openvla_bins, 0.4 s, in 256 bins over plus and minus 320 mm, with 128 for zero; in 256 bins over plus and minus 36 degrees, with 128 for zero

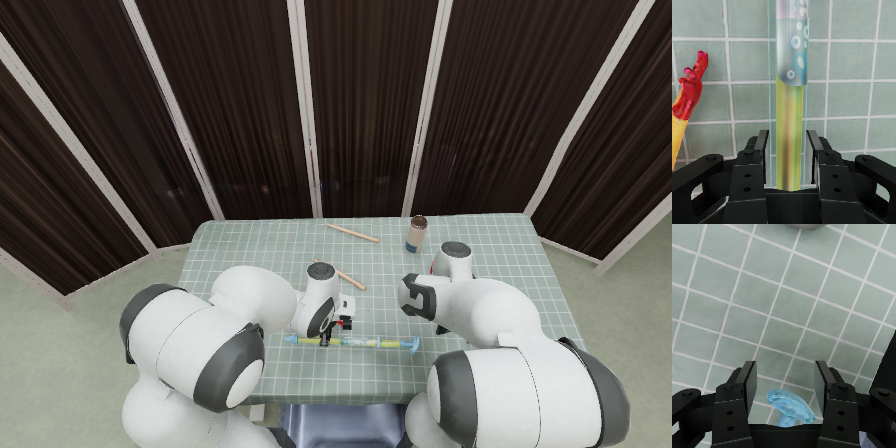R 300 298 1058, 5 73 68, 31 64 -71, 40. L -29 353 1093, 2 73 69, -5 69 -73, 25. Camera 1147, -3 -63 -77

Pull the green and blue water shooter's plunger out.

110 135 127 121 151 150 119 126 136 133 127 123 123 0
